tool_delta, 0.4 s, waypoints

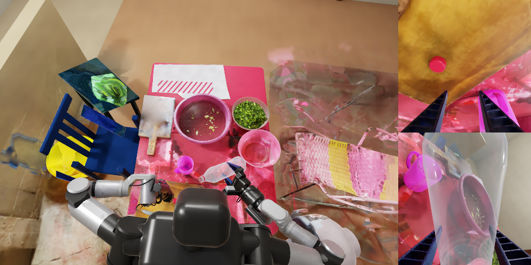R 150 1117 319, -62 30 73, 25 -80 54, 72. L -137 1230 231, 19 97 12, -56 0 83, 48. Camera 1331, 1 90 43, 100 -1 0

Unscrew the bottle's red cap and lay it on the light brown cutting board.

R549529526492505438478 L486581470498462499499
